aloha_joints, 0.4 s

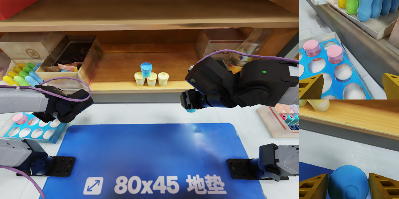R joints 63 77 63 -49 26 41, 209 -153 181, 58 16 -80, 27 -96 0, 47. L joints -35 78 33 -54 -68 -101, 221 432 117, 49 79 -36, 86 -52 2, 72. Camera -82 -3 555, 60 2 -80, 1 -100 -1
[-0.611, 1.363, 0.583, -0.937, -1.195, -1.755, 0.77, 1.093, 1.343, 1.098, -0.847, 0.459, 0.709, 0.51]

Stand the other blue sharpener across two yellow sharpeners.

[-0.361, 1.459, 0.537, -0.727, -1.294, -1.669, 0.78, 1.037, 1.220, 0.949, -0.474, 0.418, 0.370, 0.03]
